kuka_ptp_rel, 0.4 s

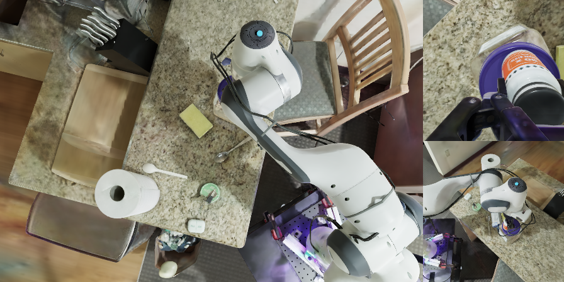R joints 10 13 -8 -81 2 94 -3, 624 34 242, -1 0 -100, -5 100 0, 51. Camera 407 273 1166, 14 -8 -99, -53 -85 0

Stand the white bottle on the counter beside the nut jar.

PTP_REL {A1 -2.95, A2 0.25, A3 -2.55, A4 0.71, A5 0.58, A6 -0.59, A7 -3.13}
GRIP(10.5)
